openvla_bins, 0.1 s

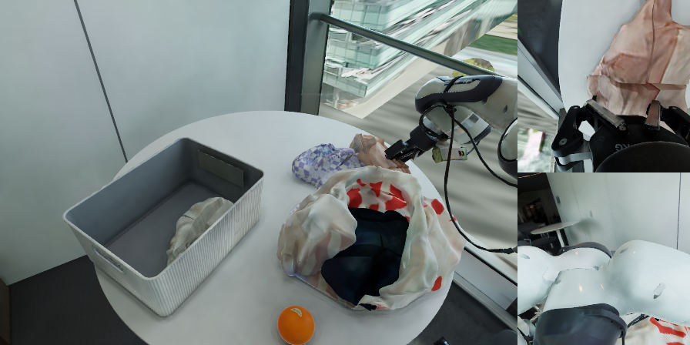R 416 -30 1079, -44 54 72, -84 5 -54, 88. Camera 706, 0 -77 -64

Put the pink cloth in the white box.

128 128 128 129 128 128 253
